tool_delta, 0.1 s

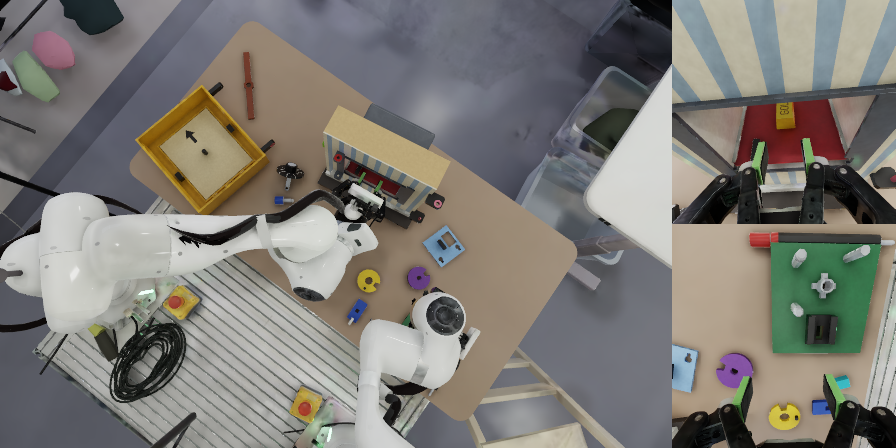R 207 1156 -76, 4 100 -6, -56 -3 -83, 72. L 81 1076 253, 41 44 80, 89 0 -46, 36. Camera 1267, 0 99 14, 100 0 0

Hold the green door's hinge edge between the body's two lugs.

R507524511501509502501 L500500500500500500499
